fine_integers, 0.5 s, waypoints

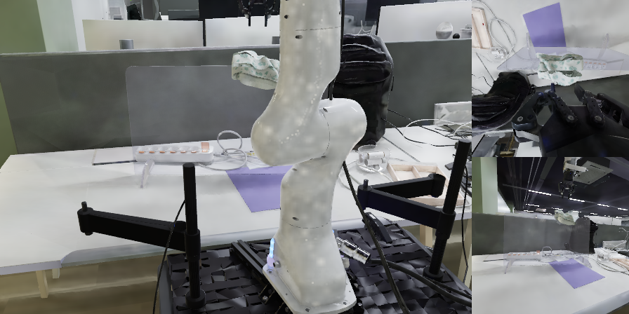R 625 -56 539, 17 -3 -98, 20 98 0, 49. Camera -724 307 683, 89 -19 -40, -21 -98 0
62529,-5643,53854,3047,29513,-255,4881

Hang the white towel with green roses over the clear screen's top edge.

62791,-5699,53914,3034,29529,-289,4896
